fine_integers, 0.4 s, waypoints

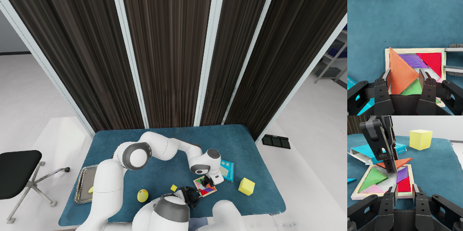R 243 -180 25, 30 -89 -35, -95 -32 0, 26. L 301 -253 40, -16 -6 -99, -35 94 0, 47. Camera -47 -15 1090, 69 -1 -72, -2 -100 -1
24253,-17980,2475,17480,-12496,12099,2603,30059,-25346,3954,5323,-29286,458,4653

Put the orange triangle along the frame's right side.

24012,-16519,-114,18132,-12827,11586,2592,29995,-25382,2934,5290,-29130,306,3291
